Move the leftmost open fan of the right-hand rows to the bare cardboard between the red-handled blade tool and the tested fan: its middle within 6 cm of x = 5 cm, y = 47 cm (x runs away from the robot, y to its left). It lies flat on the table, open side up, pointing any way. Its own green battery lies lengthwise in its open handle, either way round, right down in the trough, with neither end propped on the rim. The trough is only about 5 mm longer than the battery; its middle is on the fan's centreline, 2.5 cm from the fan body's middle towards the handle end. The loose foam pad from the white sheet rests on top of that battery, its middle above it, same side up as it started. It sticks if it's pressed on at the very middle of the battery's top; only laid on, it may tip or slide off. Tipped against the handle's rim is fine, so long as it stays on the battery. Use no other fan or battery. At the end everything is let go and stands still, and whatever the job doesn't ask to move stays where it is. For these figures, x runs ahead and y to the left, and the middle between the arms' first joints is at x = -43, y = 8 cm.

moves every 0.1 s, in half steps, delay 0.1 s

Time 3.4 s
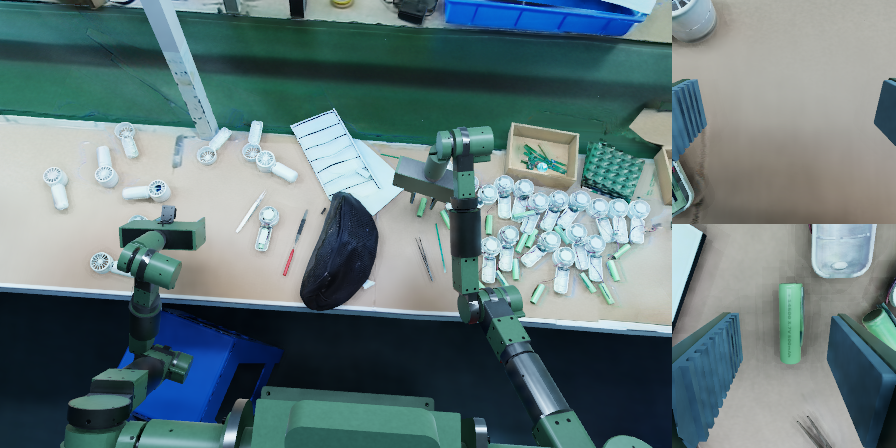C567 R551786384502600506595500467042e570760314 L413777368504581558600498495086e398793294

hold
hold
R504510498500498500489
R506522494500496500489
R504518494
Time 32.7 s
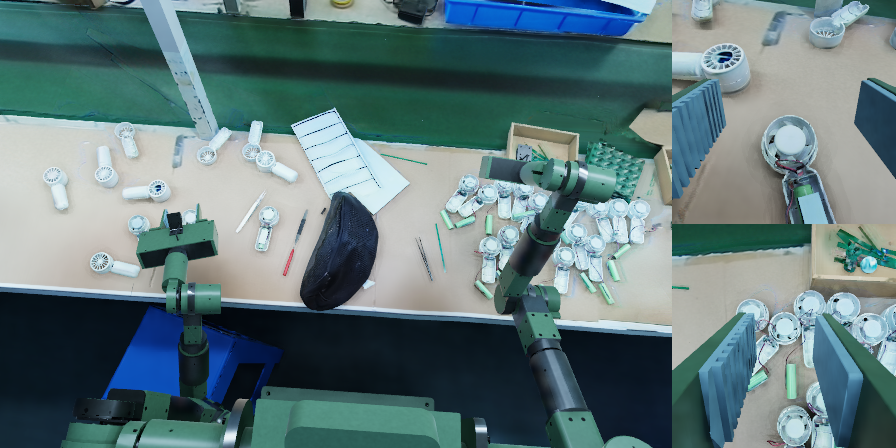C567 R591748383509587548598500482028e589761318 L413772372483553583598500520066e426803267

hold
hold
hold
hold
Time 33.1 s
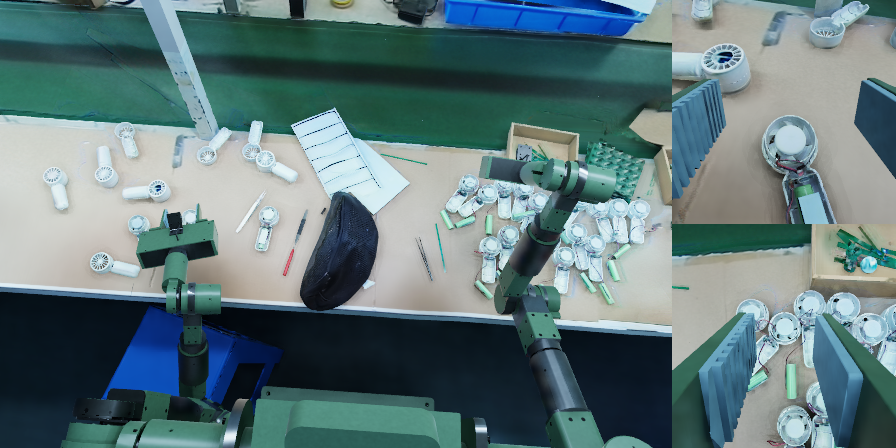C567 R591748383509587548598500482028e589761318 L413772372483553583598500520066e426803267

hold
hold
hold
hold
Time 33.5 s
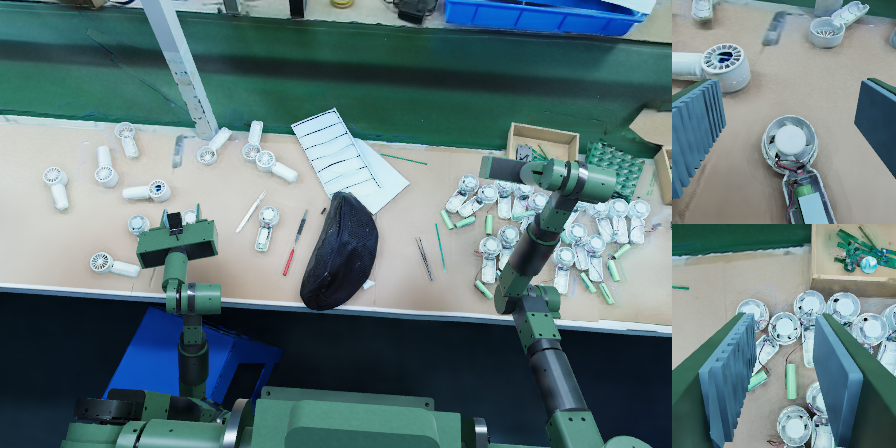C567 R591748383509587548598500482028e589761318 L413772372483553583598500520066e426803267

hold
hold
hold
hold
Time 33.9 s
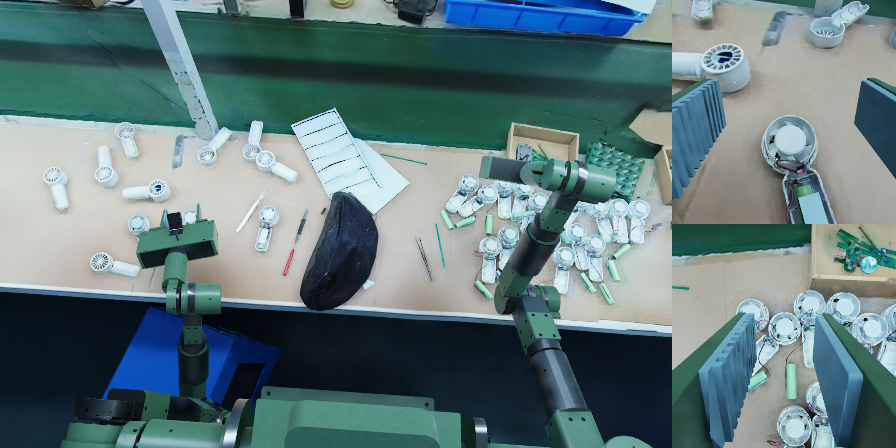C567 R591748383509587548598500482028e589761318 L413772372483553583598500520066e426803267

done
